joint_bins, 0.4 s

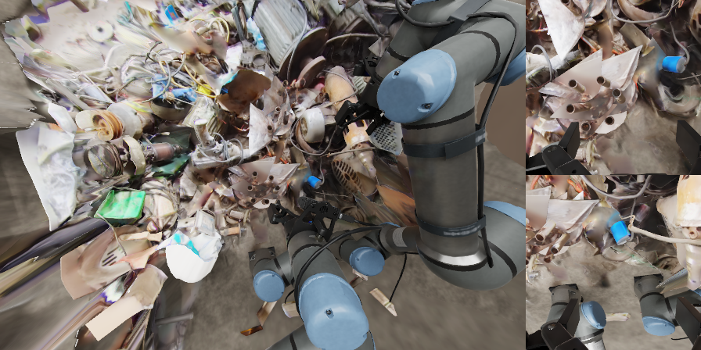R joints -70 -110 -49 -136 102 24, 490 -115 437, -45 6 -89, -14 -99 0, 88. L joints -72 -50 -110 -94 76 44, 308 104 412, 32 -14 -93, -49 -87 -3, 88. Camera 385 222 913, 7 -10 -99, -18 -98 9

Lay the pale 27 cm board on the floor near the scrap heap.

128 128 128 128 128 128 255 47 138 120 104 147 138 255
